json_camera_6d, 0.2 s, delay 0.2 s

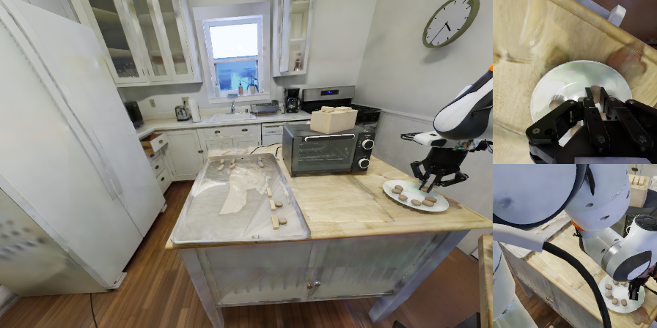R 667 89 563, 6 89 46, 49 38 -79, 15. Camera 428, -7 -88 -47
{"arm": {"position": [0.667, 0.089, 0.563], "rotation": [0.869, -0.274, 0.413, 0.492, 0.375, -0.786], "gripper": 0.015}}

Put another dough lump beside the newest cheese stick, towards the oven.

{"arm": {"position": [0.610, 0.060, 0.538], "rotation": [0.890, -0.261, 0.374, 0.452, 0.390, -0.802], "gripper": 0.000}}
